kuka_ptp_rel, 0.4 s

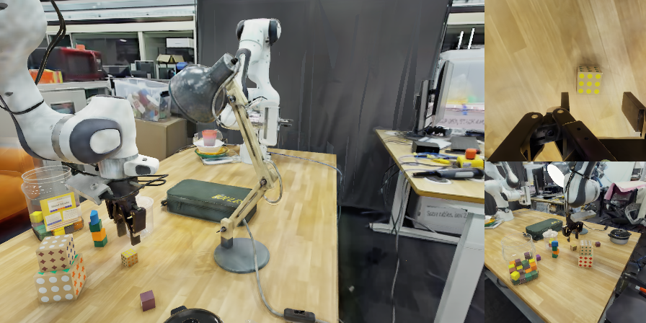R joints 11 33 -3 -122 2 156 15, 554 77 74, -1 -2 -100, 15 99 -2, 57. Camera 145 -471 479, 83 46 -31, 49 -87 2

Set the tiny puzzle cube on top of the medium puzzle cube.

PTP_REL {A1 0.23, A2 0.92, A3 -0.18, A4 0.28, A5 -0.24, A6 0.47, A7 1.11}
GRIP(56.4)
